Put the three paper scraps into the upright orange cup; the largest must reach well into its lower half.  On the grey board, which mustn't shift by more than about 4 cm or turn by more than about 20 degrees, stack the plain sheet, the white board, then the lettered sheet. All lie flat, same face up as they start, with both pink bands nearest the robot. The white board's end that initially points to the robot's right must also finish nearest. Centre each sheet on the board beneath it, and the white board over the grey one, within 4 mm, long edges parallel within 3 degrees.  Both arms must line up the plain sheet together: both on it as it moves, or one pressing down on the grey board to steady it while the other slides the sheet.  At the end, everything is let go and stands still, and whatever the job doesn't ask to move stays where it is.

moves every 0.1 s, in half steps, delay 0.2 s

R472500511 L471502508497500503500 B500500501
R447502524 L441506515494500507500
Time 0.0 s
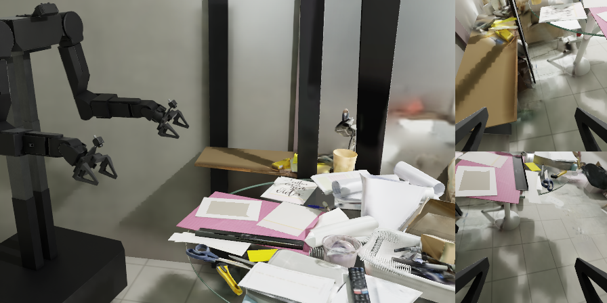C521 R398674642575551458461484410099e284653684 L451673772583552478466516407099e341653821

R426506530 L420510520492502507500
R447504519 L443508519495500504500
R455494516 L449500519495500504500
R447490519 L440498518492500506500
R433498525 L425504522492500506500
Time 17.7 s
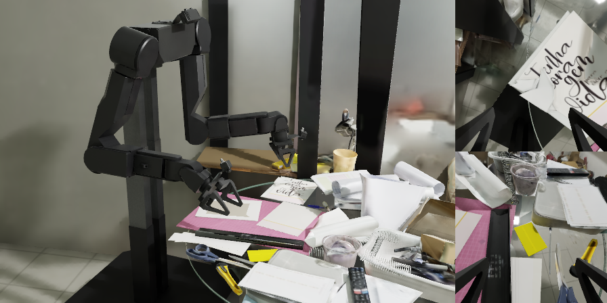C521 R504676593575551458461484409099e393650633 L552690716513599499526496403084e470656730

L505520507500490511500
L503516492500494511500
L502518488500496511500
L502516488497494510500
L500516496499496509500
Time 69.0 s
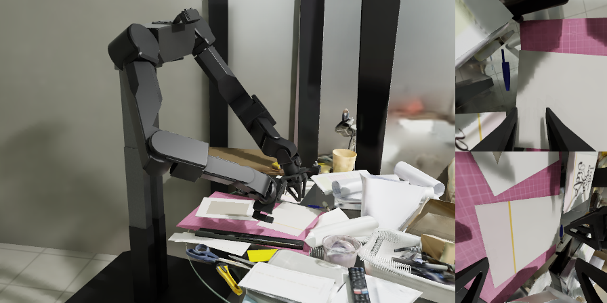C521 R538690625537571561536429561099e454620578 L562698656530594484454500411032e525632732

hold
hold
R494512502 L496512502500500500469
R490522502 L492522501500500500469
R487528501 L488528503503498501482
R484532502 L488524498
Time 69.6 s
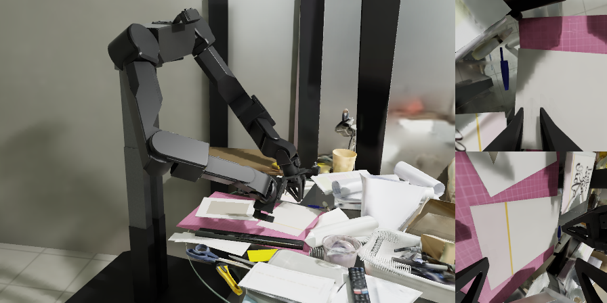C521 R539690625537570561535428560099e454620578 L562699656531594484453500411009e525632732

R484530502499502503500 L491516495
R486524502 L495514498
R490522502 L496514500
R492522501 L497516499
R494522500 L497512497
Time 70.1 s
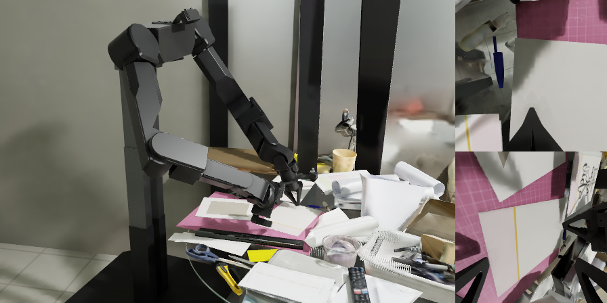C521 R537694625538570561535429561099e453622579 L560704657531594485454501411000e523634731

R492518501 L497508499
R492516501 L496506500
R492512501 L496506500
R493510503 L496506502
R493508503 L496506500
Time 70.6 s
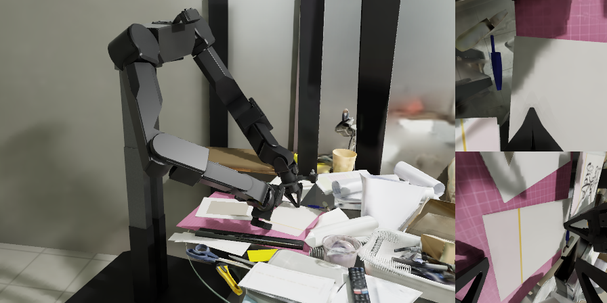C521 R537696625538570560536429561099e454622580 L560705656531594484454500411000e522634730

R493508503 L496506502
R494506502 L496506500
R498504501 L494506502
L496506502
L496506500
R498502501 L494506502
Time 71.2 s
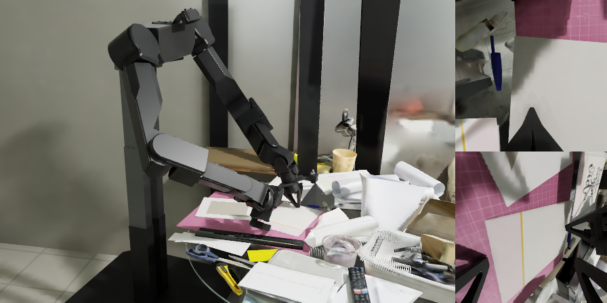C521 R536697626537571560536429561099e454623580 L560705656531594484454500411000e522634730

R498504501 L494506502
L494506502
L496506502
L494506502
L494506502
L494506502
L494506502
L494506502
L494506502
L492504497
L490504491
L486504486
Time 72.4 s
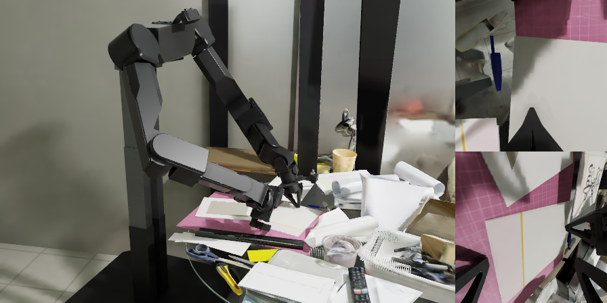C521 R536697626537570561536429561099e454623580 L560705656531594484454500411000e522634730

L484502483
L485502485
L487502484
L484502481
L484502481
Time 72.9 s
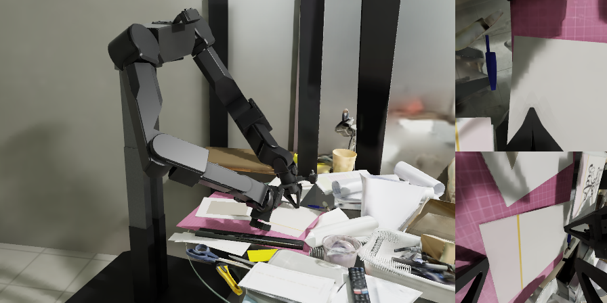C521 R536697626537570561536429561099e454623580 L560705655531594485456500410000e522635728

L484502481
L488502486
L490502491
L491502493
L491502495
